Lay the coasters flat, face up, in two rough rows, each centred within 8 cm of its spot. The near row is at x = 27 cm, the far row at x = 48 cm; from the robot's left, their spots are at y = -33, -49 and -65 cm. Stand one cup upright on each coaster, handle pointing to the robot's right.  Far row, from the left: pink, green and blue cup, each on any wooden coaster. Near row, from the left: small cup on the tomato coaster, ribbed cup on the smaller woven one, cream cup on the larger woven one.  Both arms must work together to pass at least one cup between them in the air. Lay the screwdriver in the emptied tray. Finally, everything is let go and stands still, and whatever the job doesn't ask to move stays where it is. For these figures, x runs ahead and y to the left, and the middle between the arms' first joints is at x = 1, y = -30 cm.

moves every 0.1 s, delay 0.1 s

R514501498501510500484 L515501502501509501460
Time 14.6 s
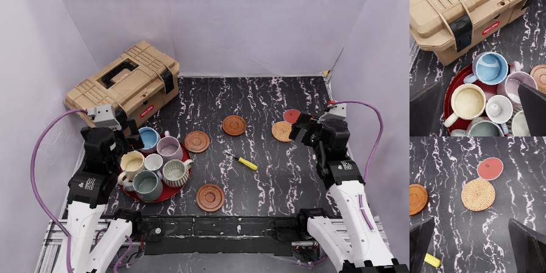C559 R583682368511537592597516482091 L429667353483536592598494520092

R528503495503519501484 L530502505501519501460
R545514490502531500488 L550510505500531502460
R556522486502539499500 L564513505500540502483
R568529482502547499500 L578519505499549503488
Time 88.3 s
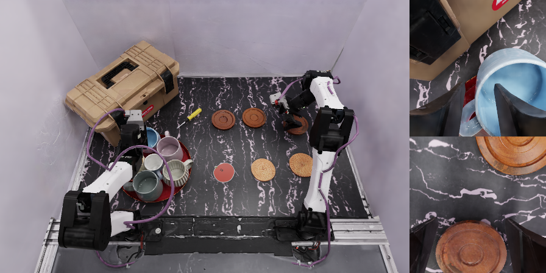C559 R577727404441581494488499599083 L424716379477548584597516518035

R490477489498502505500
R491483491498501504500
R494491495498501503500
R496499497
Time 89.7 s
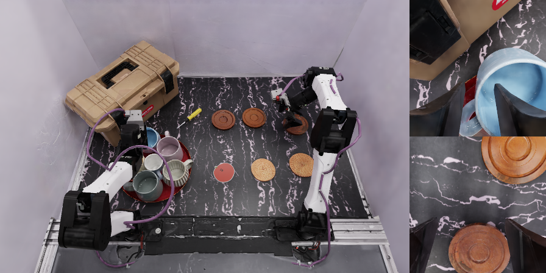C559 R574720402437577494491501600083 L424716379477548584597516518035

R501503501
R501501501
hold
hold
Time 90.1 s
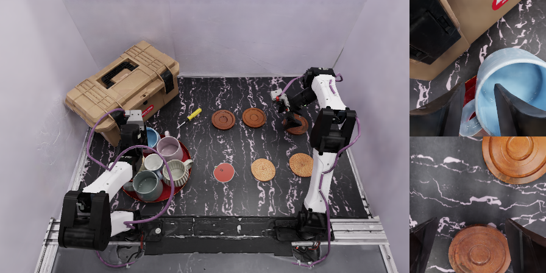C559 R574721402437577493491501600083 L424716379477548584597516518035

R489493501504501501460 L500499500500500500466
R478486502507503503460 L500499501500500500466
R461476489508504505463 L500499501501500500479
R449459478510505506490 L501498502501501499495
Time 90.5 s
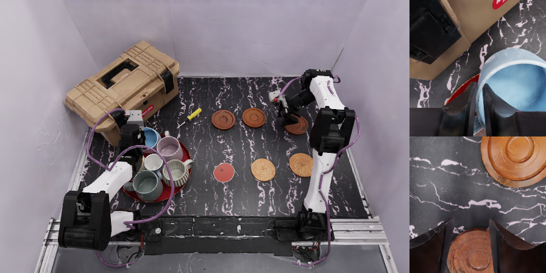C559 R571723401437577493491501600043 L424716379477549584597516517007

R439443467512505507494 L501495502501500499495
R433436463514506508500 L501493502500500499495
R434441460513507507500 L500476503503500499495
R437449459511508505500 L499459505505499499495
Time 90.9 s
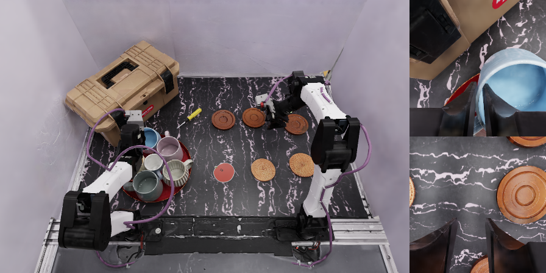C559 R553710388434575500492493599036 L424716379477549584597516517007

R439454461510509504500 L499440505505499499495
R440456462510510504500 L500423506506499499495
R441457462510511504500 L506411508508502499495
R441456462510512505500 L510409508508505498495
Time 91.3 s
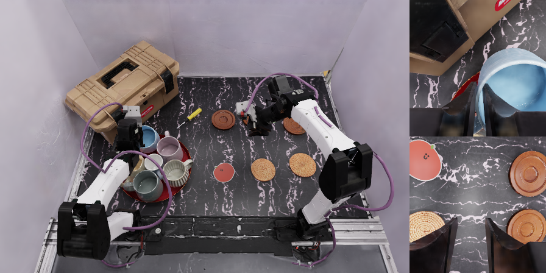C559 R531696372431572507494484598036 L423707377477552582597517516007

R443453466511511507500 L519410508506510499495
R445451470511511508500 L526411508504514500495
R455457477510510507500 L552423511502527499495
R463462482509509507500 L578438516499539499495
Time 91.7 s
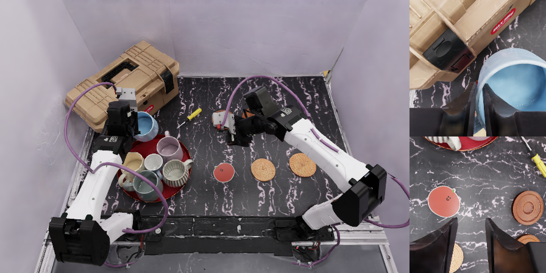C559 R511684356428568513495476597036 L427685378483552584598517510007

R476474490507507504500 L597457516495548499495
R486483494506504503500 L604467514492552500495
R495487501505503502500 L604473507494553501495
R498487505506504503500 L603475502496553502495
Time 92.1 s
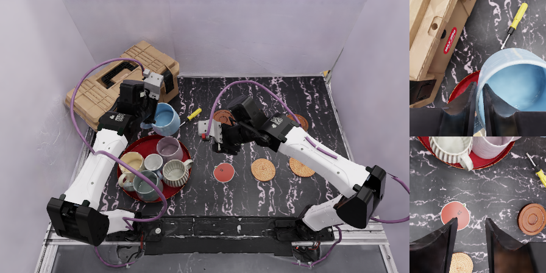C559 R503681348428568514495475597036 L452676383518561577593515467007

R499486507506504503500 L602486492498553502495
R499486507505503503500 L601497485498552502495
R499486507505503504500 L592511479497548503495
R499486507505503504500 L585519476496544504495
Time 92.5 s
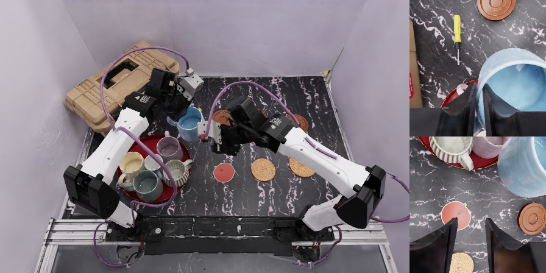C559 R503681348428568514496475597036 L480680381547571553565513425007

R499487507505503504500 L571517479497537503495
R499487506505502504500 L561513482498532502495
R499489504504501503500 L543505492500521500495
R499493502 L531500500502512498495
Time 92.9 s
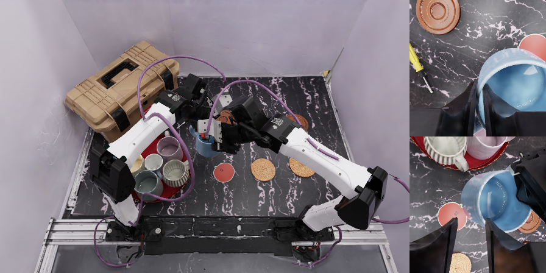C559 R503679349427566518498472596036 L499693375554580527535508407007

R500498502 L520491503503507496495
R500501501 L516485504504505495495
L515481504504504494495
L515480503504504494495
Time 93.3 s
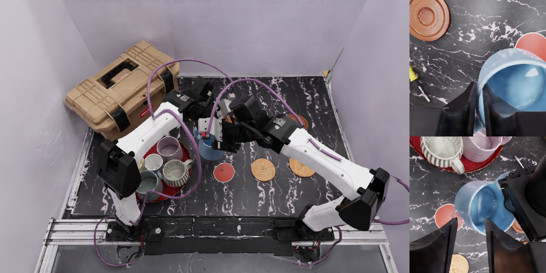C559 R503678350426565520499470595036 L502696374553582523530507405007

L515480503504504494495
L515480503504504494495
L514483502503503494495
L511489500502503495495
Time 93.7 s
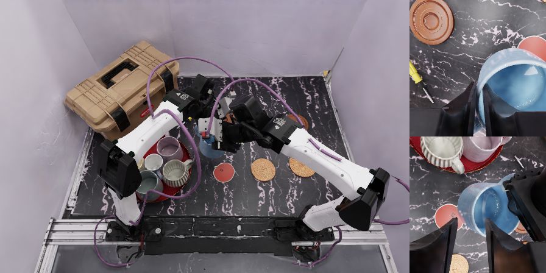C559 R503678350426565520499470595036 L503694376555580524529509405007

L507495499500502497495
L504498500
L502498502
L501499502
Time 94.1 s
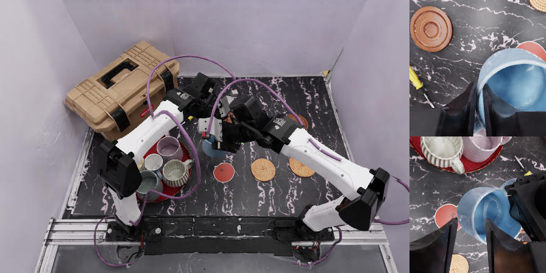C559 R503678350426565520499470595036 L505692375557579523527508404007

L501499502
L501499502
L500499502
hold
hold
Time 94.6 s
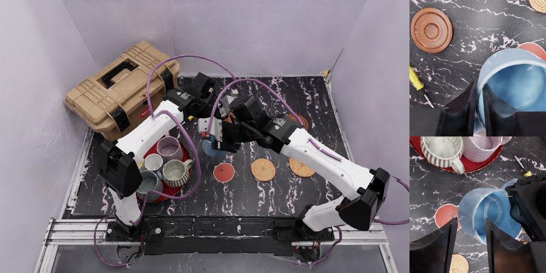C559 R503678350426565520499470595036 L505692375558578523527509404007

hold
R495496507501506503500
R491490514502512506500
R488496518503515507500
R486504520503515507500
R487524514500511504500
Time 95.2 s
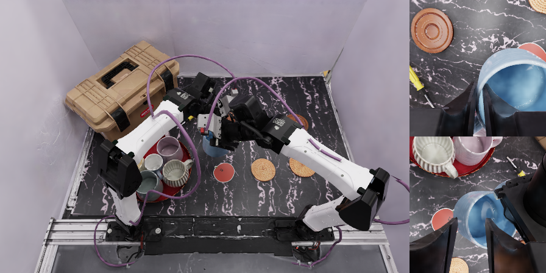C559 R501675353425561526507468595036 L506692375558578523527509404007

R489541510498507500500
R495547504496503496500
R499545500495500495500
R501529500497500496500
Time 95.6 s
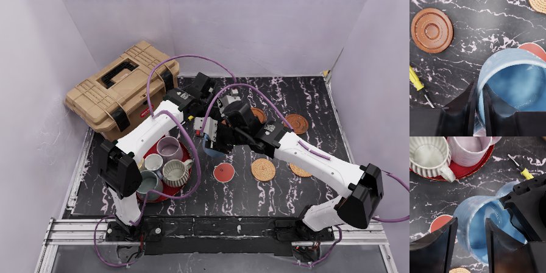C559 R499685354427562528511470595036 L506692375558578523527509404007

R500517500
R499509502
R500508502
R500508501
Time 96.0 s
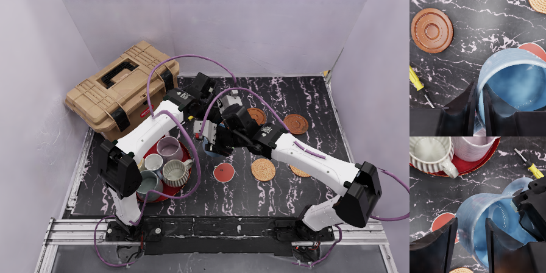C559 R499689354428564527510472595036 L506692375558578523527509404007

R500509501
R500509501
R501508500
R501504500
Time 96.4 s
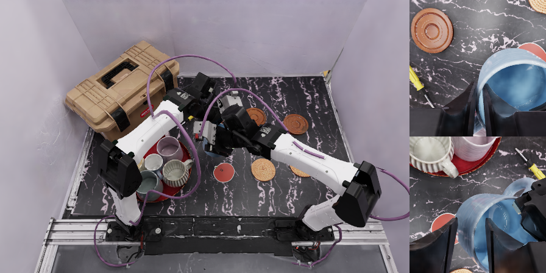C559 R499690354428564527510472595036 L506692375558578523527509404007

hold
hold
hold
R500499500500500500465
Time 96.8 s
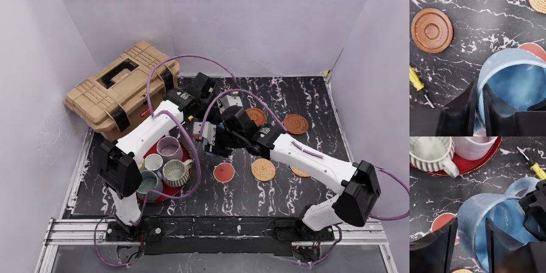C559 R499691354428564526510472596036 L506692375558578523527509404007

R500499500500500500465
R500499500500500500478
R500497500501500500484
R500497500501499501484
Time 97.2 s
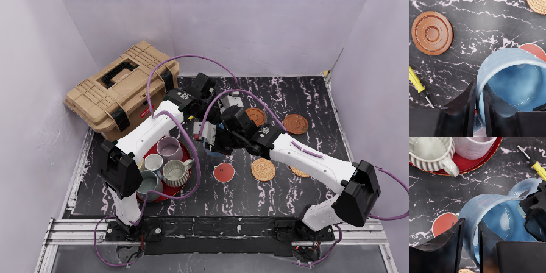C559 R499692354429565526511473596018 L506691375559578523525509404007

R500498500501499501484
R500498500
R500498500
R500498500
R500498500
R500498500
R501498500
R501498500
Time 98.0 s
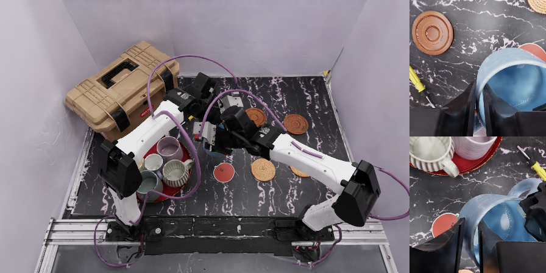C559 R499692354428565527511473596018 L506691375558578523526510404007

R501498500
R501498500
R500498500
R501498500
R500498500 L498499498499499501540
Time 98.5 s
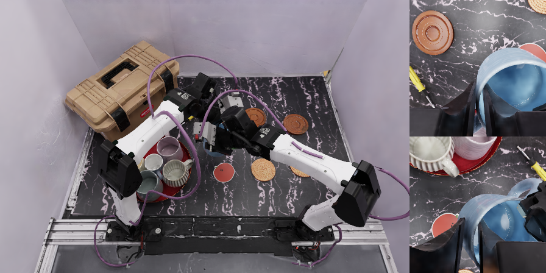C559 R499692354428564527511473596018 L506691375558578523526510404007

R500497500 L496497496498499501540
R499495501501500500487 L492488495498500502533
R496490503502501503493 L487482493497501503500
R495489504502501503493 L481466495498498502500
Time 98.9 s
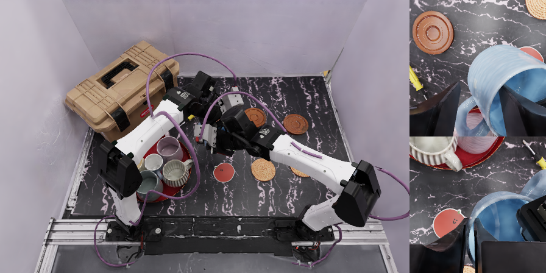C559 R500694353430567525509473596009 L507688375559577525530508405046

R495489504502501503493 L475458497497495501500
R495489504502501503493 L455460511504483494500
R495489503502501503493 L438467524510473489500
R498488507502504504493 L415492525512464487500
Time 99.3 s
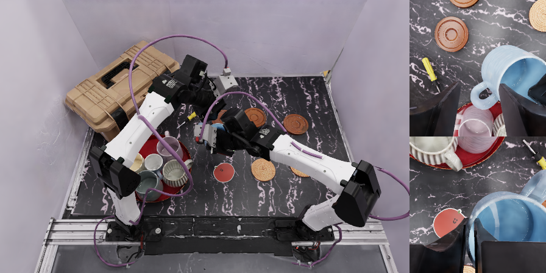C559 R500694353430567525509473596009 L500672378561571535542508410046

R501487510501507504493 L405499527516459485500
R510490516500514504493 L401512519518454487500
R518491521499520503493 L400520515517451490500
R534493530498531504493 L407537492510447497500
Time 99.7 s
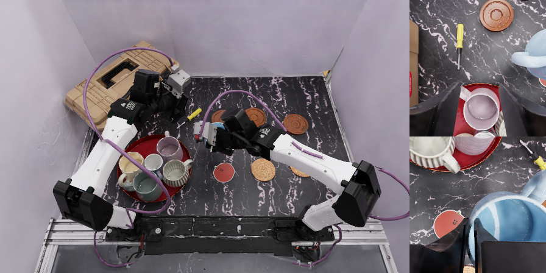C559 R500692354430566528514475596009 L469673381547558566578507438046

R550496539497541504493 L412550472502444502500
R566501546495551504493 L423557447494443506500
R577509549493557503493 L428559430488441508500
R581515550492560504493 L441557418484444508500
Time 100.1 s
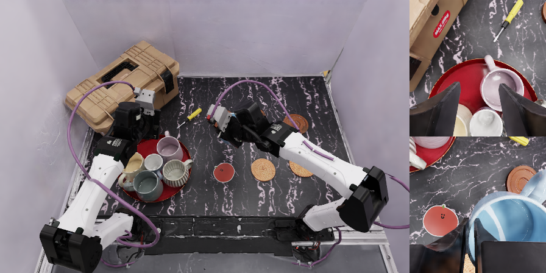C559 R513688365441563550548478585009 L446684370509554584599504487046

R582518550491561505493 L448560409479447507500
R582519548492561507493 L453560408477451507500
R581520547493561508493 L455557410476455507500
R581526547494561507493 L458551421478462507500
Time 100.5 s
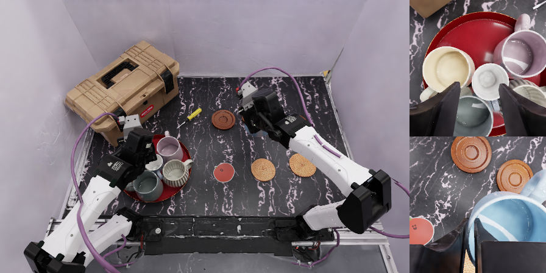C559 R535688381470563572587488547009 L439695348477565572595498532046

R581528546495561507493 L461543430480468508500
R583529545497562507493 L468534448483479509500
R584528543498562507493 L476527462485488510500
R581529540499559506493 L479520474488495511500
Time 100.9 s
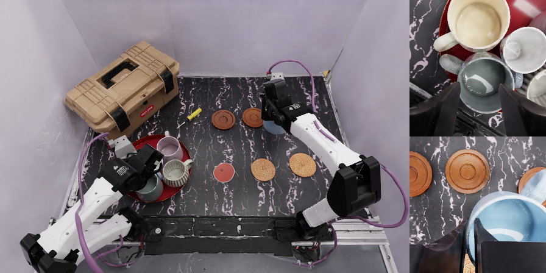C559 R556694395506565575600498494009 L435704332463576554582498558046

R577530535500556504493 L481517480489499512500
R567530525499548502493 L482514483490502512500
R559529517497541500493 L483514484489503513500
R541528508495529499493 L483513485489504513500
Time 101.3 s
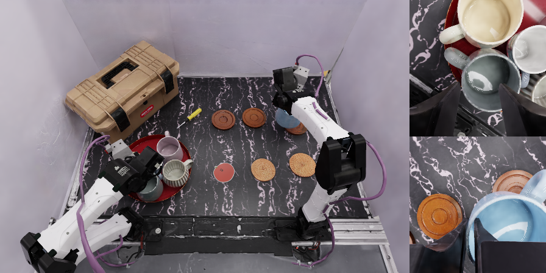C559 R575699410534565567585508448009 L434705330461577551578497563046

R528528503494519498493 L483513485489504514500
R519525494493512496493 L485510487491504512500
R516521490492508495493 L488505491494504509500
R515517489493507495493 L491501496497503507500
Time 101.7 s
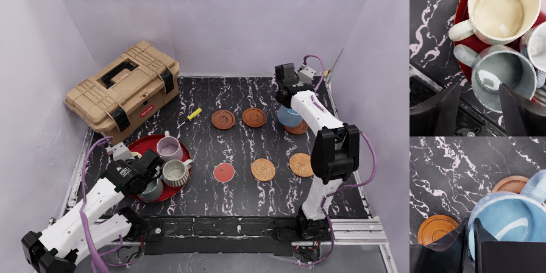C559 R580703415541566562577512437009 L432708327458578547579506561046

R516515488493507494493 L495499499499502505500
R516516488493507494493 L497499501
R516515488493506494493
R514515489493506495493
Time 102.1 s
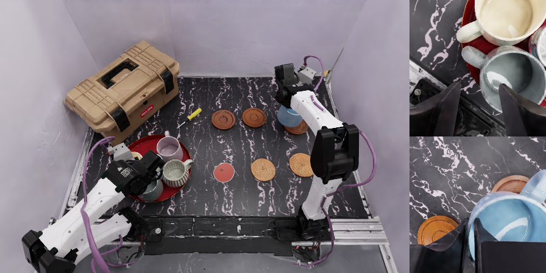C559 R580704415542566561576511436009 L430708326455576546580511559046

R512513490494504496493
R509509492495503497493
R506504495497502498493
R503501497
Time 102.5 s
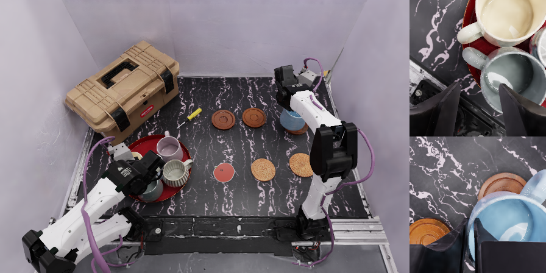C559 R583707412547568556573505432009 L430708326455576547580511559046

hold
hold
hold
hold
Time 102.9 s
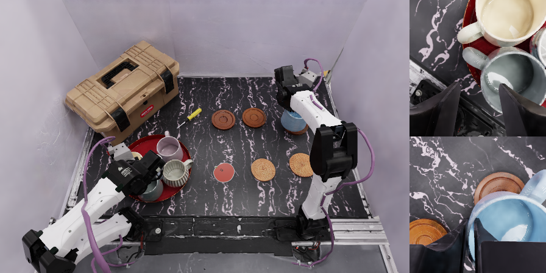C559 R584707412548568555573504431009 L430708326455576546580512559046

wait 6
R513499506503509501493 L504508505501501497488
R528499510505519501493 L508516510503502494488
R539507519507526501493 L507528510503502494492
R545515523508528501493 L505533509502502494500
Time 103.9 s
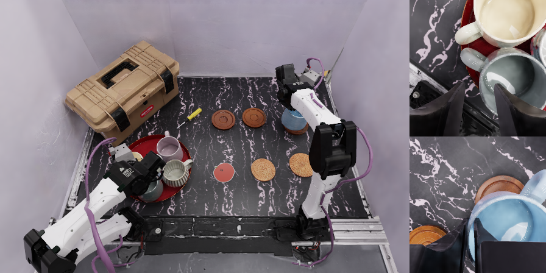C559 R587707414552568553567507426009 L430712327454576546580512559035

R528526514503518501493 L502529504501502496500
R508533504499507501493 L499523500500501498500
R496522498 L502512501
R493510498 L503505502
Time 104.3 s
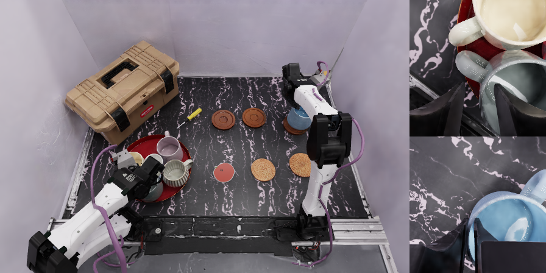C559 R597715419560567543552509415009 L428721326454576545579513559034

R493506499 L504500503
R494505498 L504499503
R494506497 L503499502
R494506497 L503499501
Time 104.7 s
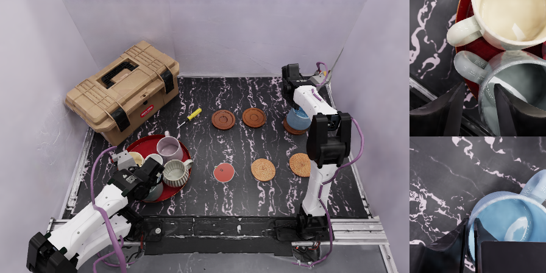C559 R597716420560567544552509415009 L428722327455576546580511560034

R495505497 L503499501
R496501498 L503500501
L502500500
R501497500
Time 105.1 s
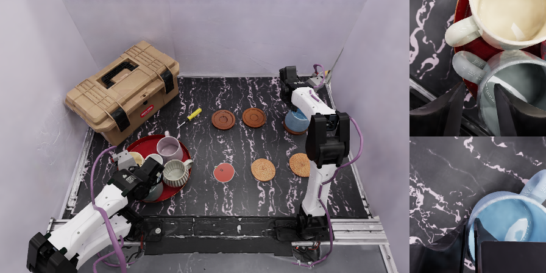C559 R595718419559568544553508415009 L428722327455577546580511559034

R502496500
R501496500
R501497500
R501497500
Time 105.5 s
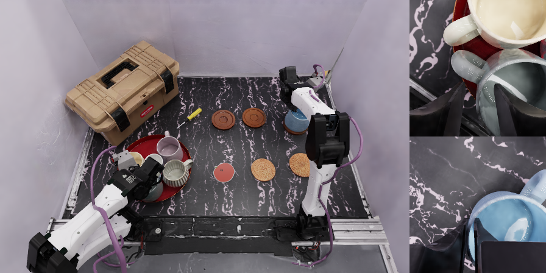C559 R595718419559568544553508416009 L429722327456577546580511559034

R501497500
R501497500
R501497500
R500492499500500500527 L500499501500500500466
R499488498500500500527 L500499500500499500466
R495480495499499500524 L500499501500500500479
R489476491496497501500 L500499499500500500494
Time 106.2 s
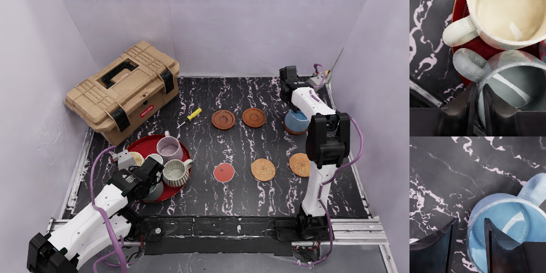C559 R596716419561566544552509415034 L429722327456577546580510559007

R481470481492491502500 L500496498500500500494
R474466472489485502500 L499493497500500500494
R465458464491473501500 L495482493500499501494
R457452462494462500500 L491470490501497502494
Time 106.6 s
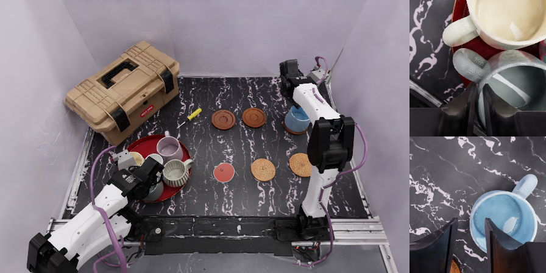C559 R593704416560564548557508418034 L429722327456577546580510559007

R450464447492450498500 L488453483500498503494
R446479439490442496500 L485442477499499504494
R444497430486437494500 L495434482498509504494
R443506426483435492500 L505430489497517502494
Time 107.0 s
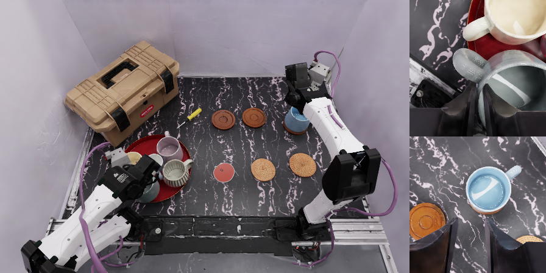C559 R583686398541562567584503445034 L427710323456577545580511558007

R440508430484433491500 L530431521503530499494
R437507432485433491500 L551434548507540497494
R432502439488433490500 L566444568509549498494
R428498444491433490500 L577447580512556498494
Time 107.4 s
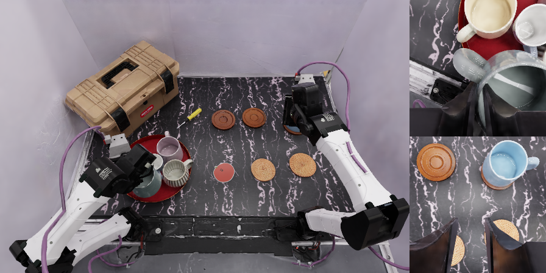C559 R570678377507562578600491498034 L434690327471578555593510534007

R422500450492433490500 L584451583514559497494
R420501453493434490500 L588451581516562496494
R414496459496434491500 L596458577517564494494
R411490462498434493500 L600460571518565492494
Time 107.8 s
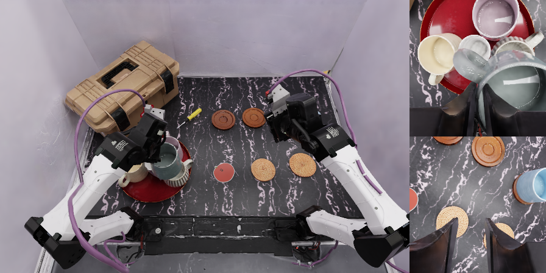C559 R550674363470563572583480552034 L454684346501580560598512483007

R409488466500434494500 L606469562518566492494
R408490468500434494500 L611475554517567491494
R406492473503438497500 L608485546515563491494
R405491478506441501500 L603491539512559490494
